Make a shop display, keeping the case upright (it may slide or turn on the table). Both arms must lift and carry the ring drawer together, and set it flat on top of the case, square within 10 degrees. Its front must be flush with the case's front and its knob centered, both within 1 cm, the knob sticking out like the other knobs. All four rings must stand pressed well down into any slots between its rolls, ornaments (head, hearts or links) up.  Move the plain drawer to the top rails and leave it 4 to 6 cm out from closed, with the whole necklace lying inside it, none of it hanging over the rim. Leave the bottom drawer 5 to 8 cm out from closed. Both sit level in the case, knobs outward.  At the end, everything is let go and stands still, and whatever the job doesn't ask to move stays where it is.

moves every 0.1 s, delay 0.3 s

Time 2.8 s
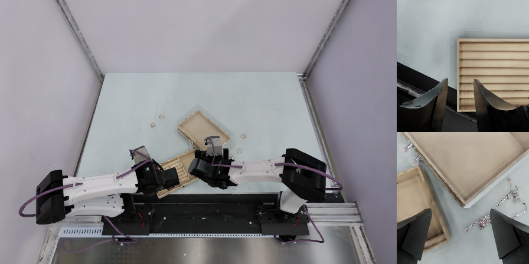C559 R509721352495557582600499506081 L448716330472575559589497546034

R505495507505504500500
R505496506504504500500 L501499502
R503497503503503500500
R502499502
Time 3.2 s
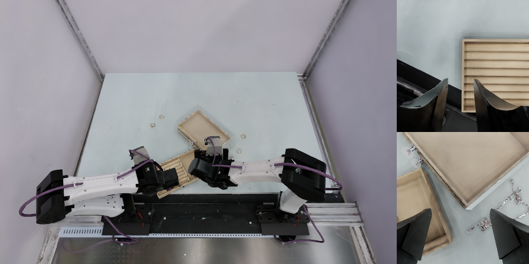C559 R509720352495556583600501506081 L447716330470575559589500546034

L501499502
hold
hold
hold
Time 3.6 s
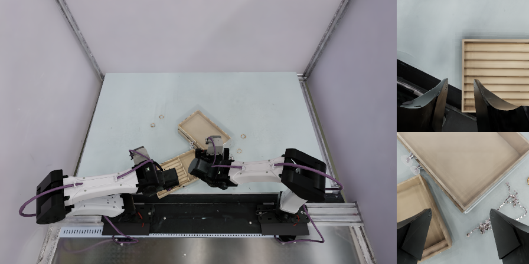C559 R509719354497553585600501503081 L447716330470575559589500546034

hold
hold
R497501504500498500500
R494503509500496501500
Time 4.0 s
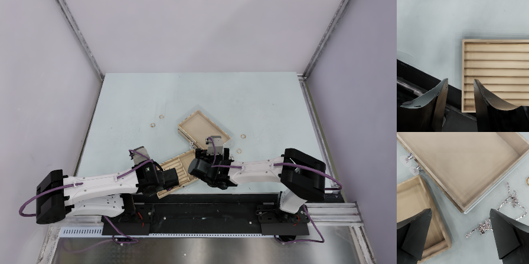C559 R509719354498553585600501502081 L447716330470575559589500546034

R495504515500496501500
R498506521499496500500
R496505524499493500500
R493503525498490500500
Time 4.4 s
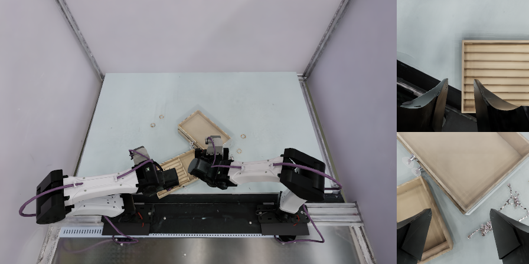C559 R509719354497552585600502503081 L447716330470575559589500546034

R494502524499485500500
R494500524499483501500
R495498525500481502500
R493493526500479503500
